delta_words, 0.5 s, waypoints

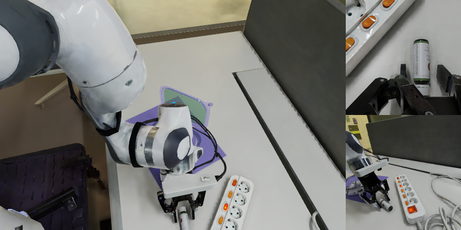R 33 760 221, 10 83 -55, -98 -1 -19, 44. Camera 779, 0 78 62, 100 0 0

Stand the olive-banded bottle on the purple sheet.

R right 3 down 6 away 3 tipnear 5 tipright 1 close 1
